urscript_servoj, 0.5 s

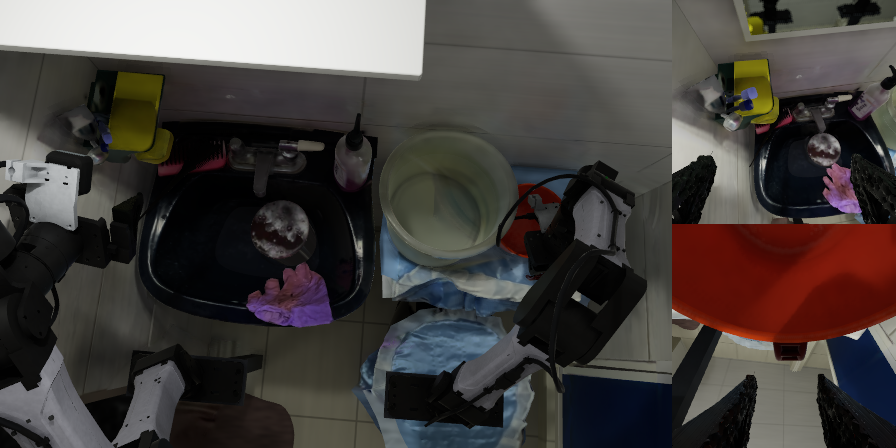R joints -29 119 78 -65 12 -38, 248 -409 119, -35 -6 -94, 18 -98 -1, 43. L joints 27 63 97 -80 26 24, 238 271 492, 75 -11 -65, -14 -99 0, 94. Camera 87 -32 1139, 21 2 -98, 8 -100 0
servoj([-0.5039, 2.0765, 1.3554, -1.1308, 0.2175, -0.6613]) # right
rq_move(137) # right
servoj([0.4755, 1.1037, 1.6876, -1.3879, 0.4616, 0.4256]) # left
rq_move(0) # left

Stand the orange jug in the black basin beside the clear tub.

servoj([-0.5012, 2.1282, 1.3255, -1.0366, 0.2114, -0.6693]) # right
rq_move(135) # right
